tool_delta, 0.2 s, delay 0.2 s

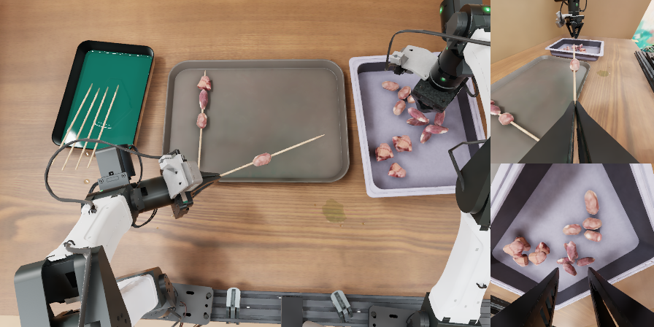R 341 783 377, 4 100 -2, 63 -1 78, 41. L -94 775 215, 88 33 33, 36 0 -93, 3. Camera 880, -4 95 30, 100 4 0

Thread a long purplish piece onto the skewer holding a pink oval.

R497496510501504496496 L500500500500500500497
